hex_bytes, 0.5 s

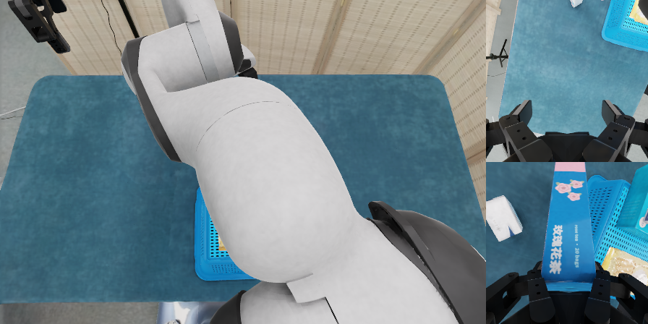R -30 621 338, 20 94 -28, 39 -33 -86, 47. L -298 359 386, 0 100 0, 28 0 -96, 85. Camera 830, 0 92 38, 100 0 0

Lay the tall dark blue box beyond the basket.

73F7329A989ABA8AA1736800800800800800800009
